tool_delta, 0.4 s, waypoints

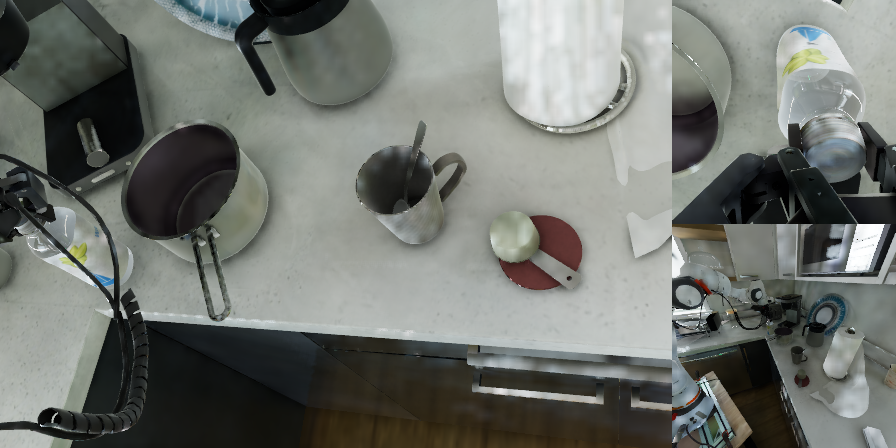R -592 529 365, -8 97 23, -96 -1 -27, 40. Camera 701, -32 83 45, 94 35 0

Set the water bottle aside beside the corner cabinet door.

R497498502501498501460
